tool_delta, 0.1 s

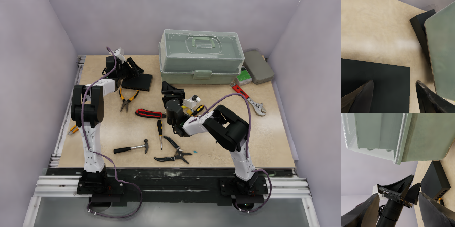R -13 817 585, 2 7 100, 6 100 -7, 55. L -176 896 742, 41 46 79, 80 -59 -8, 62. Camera 975, 1 88 48, 100 -1 0

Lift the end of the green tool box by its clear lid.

R469500509505499514501 L506500500494505504501
